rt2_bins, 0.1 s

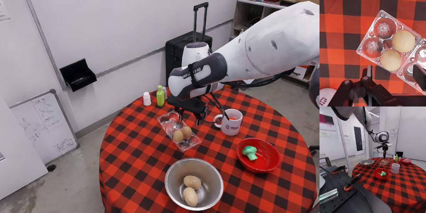R 719 -30 115, 1 1 -100, 95 32 2, 66. Camera 302 505 750, 58 -51 -63, -69 -72 -4

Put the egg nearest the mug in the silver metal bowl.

0 130 127 127 128 128 128 64
